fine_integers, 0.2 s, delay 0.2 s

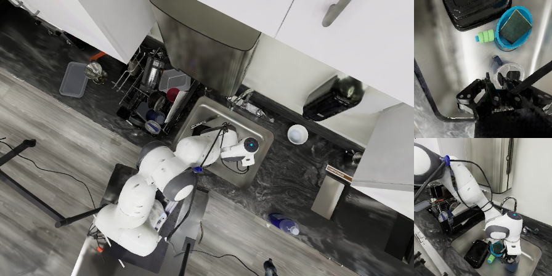R 472 -375 118, -1 0 -100, 97 -26 -1, 30. Camera 304 -224 1346, 16 5 -99, 31 -95 0
47237,-37482,11792,-24834,-19054,104,2982

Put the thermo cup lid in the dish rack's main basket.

47844,-37936,10751,-25000,-18977,40,3018
